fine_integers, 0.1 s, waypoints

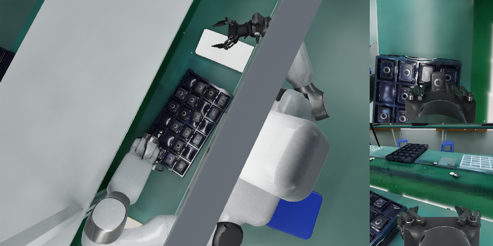R 299 -452 202, 75 32 -58, 37 -93 -3, 89. L 332 94 125, 0 0 -100, 100 0 0, 39. Camera 208 25 1480, 3 -6 -100, -90 -43 0
29917,-45192,20244,-25824,-4701,-13301,8940,33166,9448,12521,22236,22142,-43,3870

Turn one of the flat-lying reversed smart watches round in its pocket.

29917,-45192,20244,-25824,-4701,-13301,8940,33018,9765,12578,18966,25000,-35,2768
